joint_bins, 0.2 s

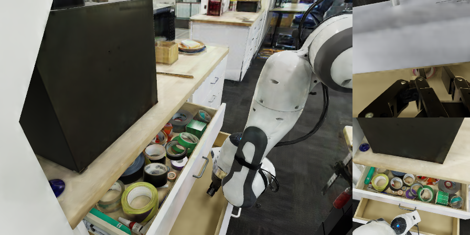R joints 1 80 0 -100 23 193 -12, 530 -55 -273, 19 -9 -98, 18 98 -5, 29. Camera 446 483 467, 35 -75 -57, -91 -42 0

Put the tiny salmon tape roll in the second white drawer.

129 128 128 127 128 128 128 87
